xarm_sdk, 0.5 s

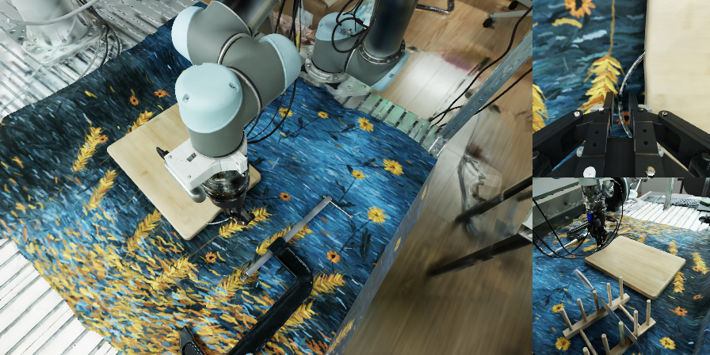R 565 90 14, 0 1 -100, -12 -99 -1, 20. Camera 737 296 655, -41 -28 -87, -61 79 3
arm.set_servo_cartesian([564.8, 90.0, 13.7, -179.7, 0.2, -7.1])
arm.set_gripper_position(196)

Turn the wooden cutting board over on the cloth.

arm.set_servo_cartesian([564.7, 90.0, 14.7, -179.7, 0.2, -6.6])
arm.set_gripper_position(0)
